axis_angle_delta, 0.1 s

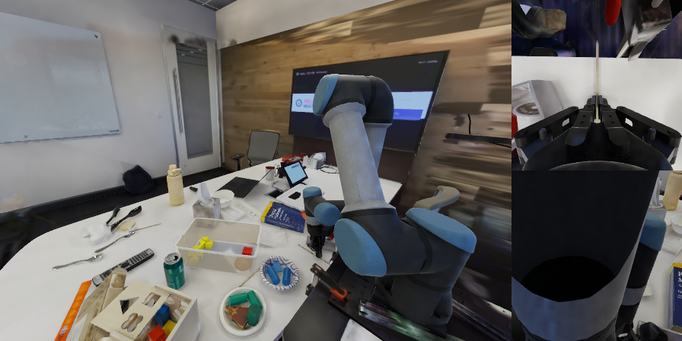R 291 -155 24, -24 -2 -97, 6 100 -4, 4. Camera 75 534 645, 62 -71 -34, -74 -67 3

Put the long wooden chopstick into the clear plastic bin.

position: 0.6 0.0 0.8; rotation: -0.08 -0.94 0.33 0.8; gripper: 0.0
